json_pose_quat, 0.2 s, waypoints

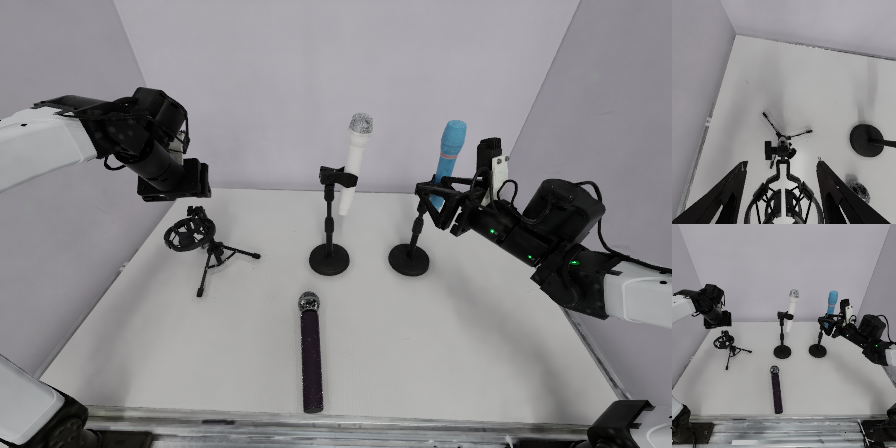R 344 -172 309, 78 62 4, -62 77 14, 73. L 396 314 245, 56 7 -83, 15 -99 2, 71. Camera -90 6 592, 76 0 -65, 2 -100 1
{"right": {"position": [0.344, -0.172, 0.309], "rotation": [0.662, -0.183, 0.669, 0.284], "gripper": 0.073}, "left": {"position": [0.396, 0.314, 0.245], "rotation": [0.013, -0.953, -0.073, -0.294], "gripper": 0.071}}

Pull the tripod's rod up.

{"right": {"gripper": 0.072}, "left": {"position": [0.394, 0.319, 0.238], "rotation": [0.025, -0.956, -0.075, -0.281], "gripper": 0.070}}
